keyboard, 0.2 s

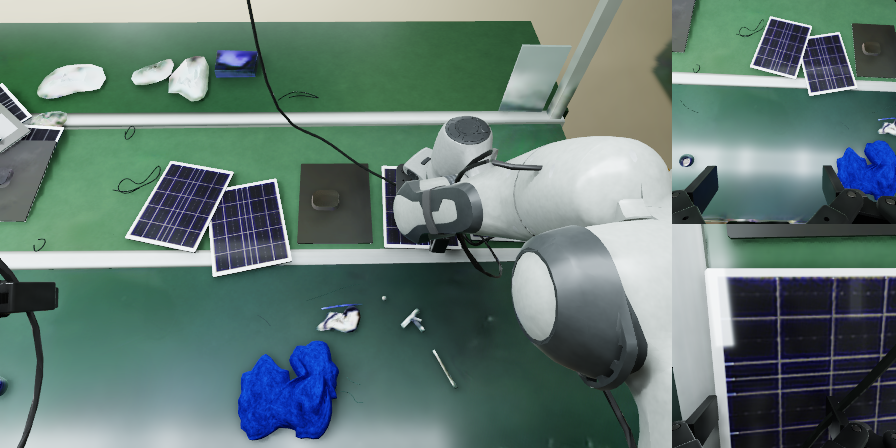R 212 861 579, 1 99 14, 5 -14 99, 88. L -350 470 226, 2 89 45, 100 -4 4, 88. Camera 877, 0 82 57, 100 0 0

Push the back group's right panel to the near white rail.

R> w5 q1
